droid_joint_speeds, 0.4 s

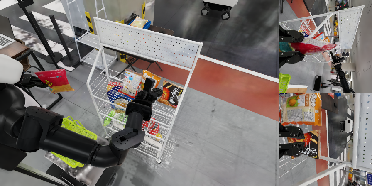R joints -46 -74 62 -96 -89 7 -33, 621 -480 225, 86 -22 -45, -21 -97 8, 8. L joints 44 26 31 -136 30 11 -59, 303 191 272, 53 -83 -18, -84 -53 -3, 16. Camera -28 -662 1043, 54 29 -79, 47 -88 0

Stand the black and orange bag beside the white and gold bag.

[0.03, 0.06, -0.02, 0.11, -0.06, -0.11, -0.01, 1.00, 0.00, 0.00, 0.00, 0.00, 0.00, 0.00, 0.00, 1.00]
